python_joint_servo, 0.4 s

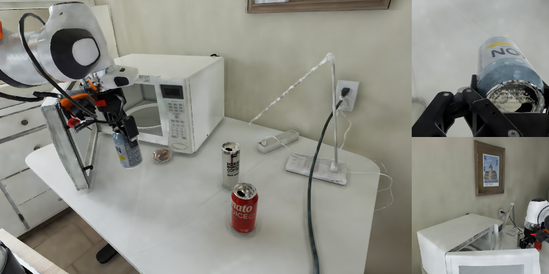R joints -1 -13 15 -161 -5 156 34, 397 84 183, 13 -4 -99, 29 96 0, 65. Camera 10 -386 504, 76 42 -49, 46 -89 -5
arm.servo_j([-0.021, -0.233, 0.263, -2.804, -0.081, 2.714, 0.598])
arm.gripper.move(0.065)

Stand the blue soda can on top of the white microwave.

arm.servo_j([-0.016, -0.259, 0.256, -2.809, -0.037, 2.679, 0.543])
